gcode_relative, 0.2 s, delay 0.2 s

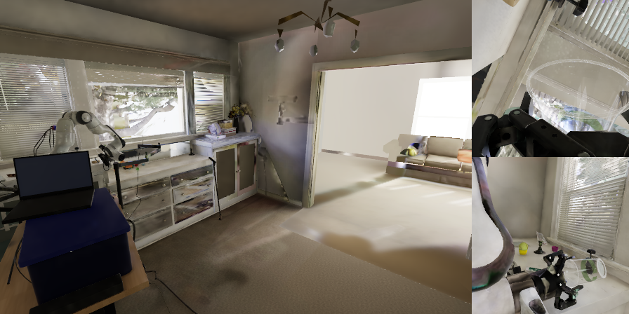R 510 -279 103, 93 36 7, -22 41 88, 88. Camera -2048 -81 601, 79 -56 -25, -58 -82 0

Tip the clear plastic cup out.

G91 G1 X0.0 Y0.0 Z0.0 A0.0 B0.0 C0.0 S88.2
